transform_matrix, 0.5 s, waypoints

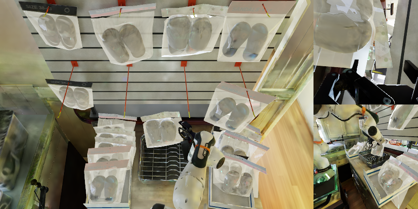R 704 -123 309, 78 52 -35, 28 21 94, 77. Camera -16 2 1504, 59 2 -80, 3 -100 0
matrix: -0.559 0.283 0.779 0.704 0.829 0.205 0.520 -0.123 -0.012 0.937 -0.349 0.309; gripper: 0.077

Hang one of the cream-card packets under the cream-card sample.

matrix: -0.544 0.268 0.795 0.713 0.839 0.210 0.503 -0.130 -0.032 0.940 -0.339 0.312
